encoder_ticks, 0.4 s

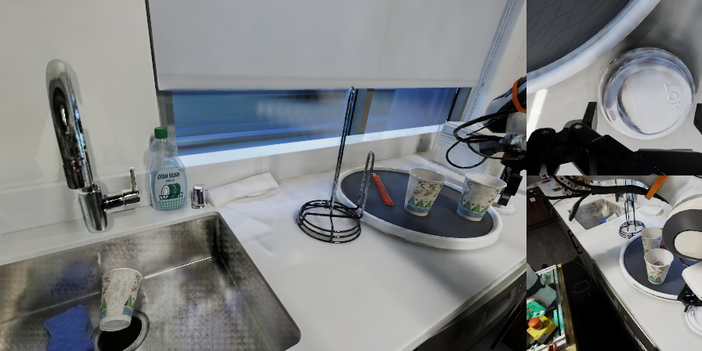R joints -9 35 -35 -98 23 125 97, 508 -424 27, -3 0 -100, 50 -87 -1, 85. Camera 146 547 392, 84 -36 -41, -37 -93 5
1941,2447,1648,930,2306,3474,3149,85

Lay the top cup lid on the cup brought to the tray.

1932,2456,1660,929,2326,3494,3137,85
